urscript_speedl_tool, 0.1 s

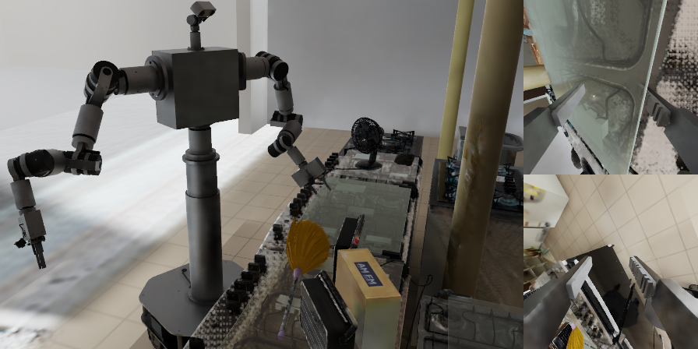R -639 704 1172, 27 89 -36, -54 46 71, 42. L 286 810 1988, 61 76 -23, -71 65 27, 58. Base. Head 34 46. Camera 870, 0 34 94, 100 0 0

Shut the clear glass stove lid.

speedl(in_tool([0.000, 0.000, 0.000, 0.00, 0.00, 0.00]), a=5) # right
rq_move(120) # right
speedl(in_tool([-0.001, 0.027, 0.029, 0.00, 0.00, 0.00]), a=5) # left
rq_move(69) # left
set_base([0.000, 0.000, 0.00])
set_head([0.00, 0.00])
